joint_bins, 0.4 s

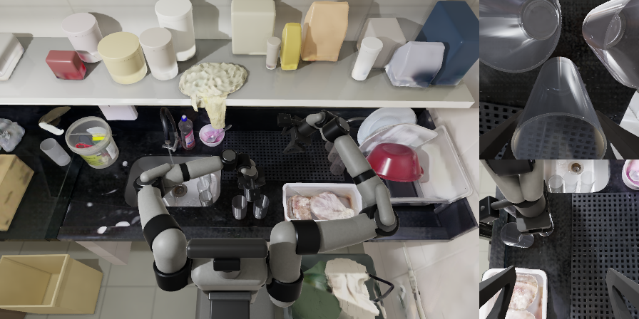R joints -54 72 -26 -113 30 29 -87, 446 -191 348, -2 57 -82, 100 0 -2, 82. L joints -63 23 -70 -101 -26 -13 -82, 379 -70 127, -2 -3 -100, -16 99 -3, 62. Camera -172 -30 1235, 52 1 -85, 1 -100 0

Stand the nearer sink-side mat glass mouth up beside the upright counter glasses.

126 128 126 129 129 127 129 235 124 125 117 136 126 129 140 62
